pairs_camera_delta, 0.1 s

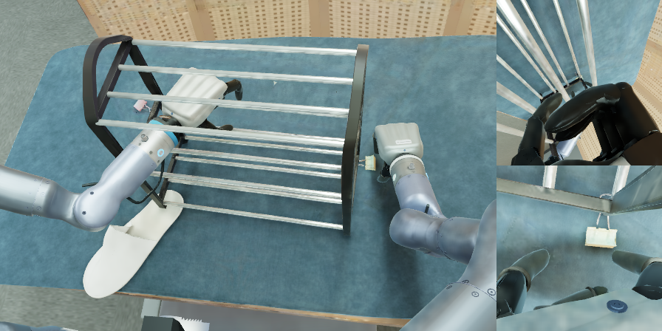R 285 -2 949, -3 50 87, 3 -87 50, 60, tips 8 94 126, 0 146 141, -12 84 85, -29 82 72, -45 83 62. L -30 -100 833, 69 20 69, 31 -95 -3, 48, tips -5 87 125, 8 128 147, 21 81 96, 34 87 76, 51 86 67. Camera 893, -17 -50 -85

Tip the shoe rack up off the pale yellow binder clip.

R: position x=+0 y=+0 z=+0 grip=-3 thumb thumb_x=+0 thumb_y=+0 thumb_z=+0 index index_x=+0 index_y=+0 index_z=+0 | L: position x=+8 y=-11 z=+5 rotation rx=-0.7 ry=-0.7 rz=-1.1 grip=-3 thumb thumb_x=+0 thumb_y=+0 thumb_z=+0 index index_x=+0 index_y=+0 index_z=+0
